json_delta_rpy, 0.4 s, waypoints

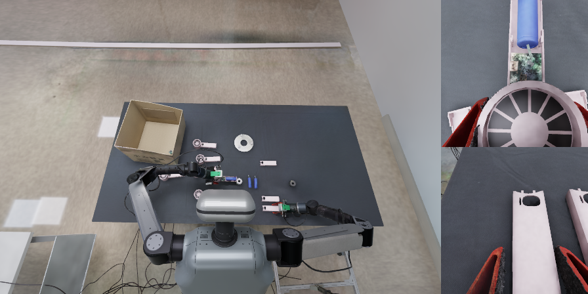R 172 -330 11, 2 83 -56, 100 -3 0, 41. L 350 32 90, -1 -57 -82, -100 2 0, 58. Camera 73 28 1246, 39 -2 -92, -1 -100 2

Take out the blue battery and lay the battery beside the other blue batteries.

{"right": {"position": {"x": 7.8, "y": 10.2, "z": 67.1}, "rotation": {"roll": -1.0, "pitch": 0.0, "yaw": 0.3}, "grip": 0.42}, "left": {"position": {"x": -2.0, "y": -1.0, "z": 0.8}, "rotation": {"roll": -0.2, "pitch": 0.1, "yaw": -0.3}, "grip": 0.17}}
